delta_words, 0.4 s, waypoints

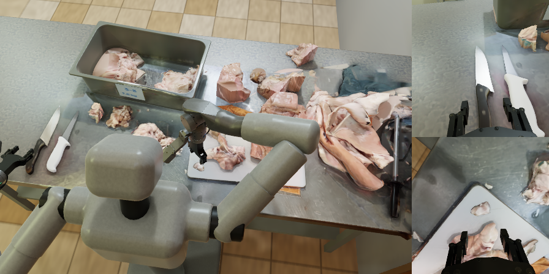R -32 1105 557, -1 100 0, -60 0 80, 51. L -688 1123 589, 17 42 89, 98 -1 -19, 54. Camera 1218, 0 87 50, 100 0 0

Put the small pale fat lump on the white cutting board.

done
